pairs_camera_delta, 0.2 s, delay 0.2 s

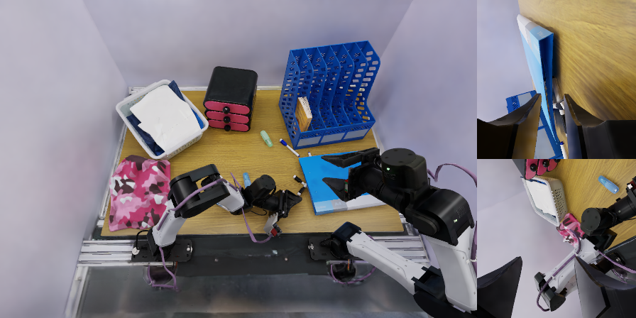R 232 25 670, -38 -35 85, 16 89 44, 60. L 213 159 968, 91 33 26, -39 44 81, 26. Camera 962, 0 -49 -87

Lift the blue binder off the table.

R: position x=+0 y=+0 z=+0 grip=+1 | L: position x=+38 y=+2 z=-2 rotation rx=+1.7 ry=+1.9 rz=+0.2 grip=+1
